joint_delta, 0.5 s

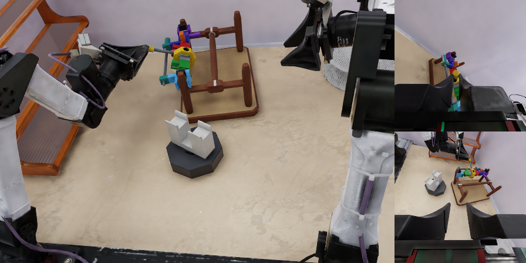R joints -12 107 96 -80 -78 -105, 382 -222 246, 19 96 -21, 96 -14 24, 42. L joints -13 117 52 73 2 -62, 521 149 170, 96 -25 10, -20 -43 88, 14. Camera -250 -196 701, 65 21 -73, 14 -98 -16

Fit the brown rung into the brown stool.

R500499507496493495501 L504500502496502500486
